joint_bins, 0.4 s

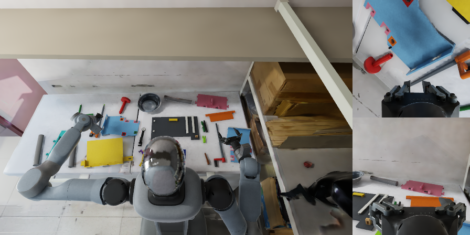R joints -96 62 72 133 39 -35 -23, 419 -347 164, 93 23 -29, 24 -97 -1, 103. L joints 132 2 -98 -101 33 -16 46, 545 502 109, 63 8 -77, -59 69 -41, 28. Camera -174 -43 1177, 56 1 -83, 1 -100 -1

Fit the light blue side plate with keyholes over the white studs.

128 128 128 128 128 128 128 255 133 124 134 119 183 107 104 65
